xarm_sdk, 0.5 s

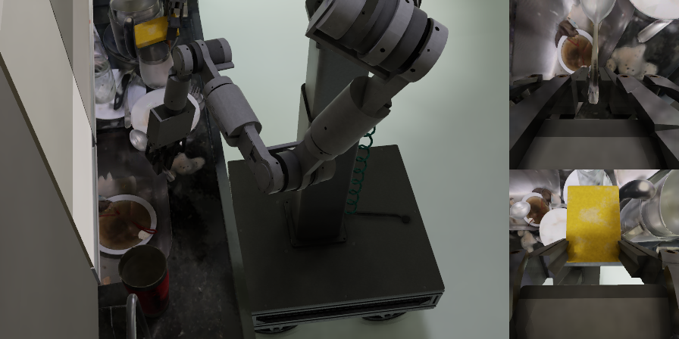R 433 -195 367, 25 2 -97, 4 -100 -1, 64. L 478 134 233, 23 -2 -97, -84 -50 -19, 13. Base. Camera 373 1048 1429, -7 -59 -81, -99 12 0
right.set_servo_cartesian([433.0, -195.1, 367.2, -179.5, -14.7, 2.2])
right.set_gripper_position(737)
left.set_servo_cartesian([478.5, 134.3, 233.2, -169.1, -7.5, -60.7])
left.set_gripper_position(148)
base.move(0.0, 0.0, 0.0)

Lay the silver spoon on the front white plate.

right.set_servo_cartesian([433.0, -195.0, 367.1, -179.4, -14.7, 2.2])
right.set_gripper_position(692)
left.set_servo_cartesian([462.7, 109.7, 234.7, -170.0, -7.4, -60.0])
left.set_gripper_position(101)
